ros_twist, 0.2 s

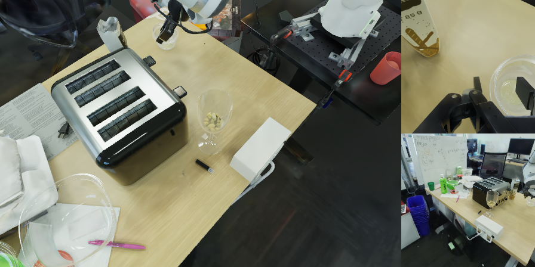R 496 -376 83, 35 -44 -82, -79 -62 0, 47. Camera 831 204 632, -30 -34 -89, -75 66 1

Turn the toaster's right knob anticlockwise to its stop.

twist: {linear: {x: -0.001, y: 0.006, z: 0.028}, angular: {x: 0.00, y: 0.00, z: 0.04}}
gripper: {position: 0.047}
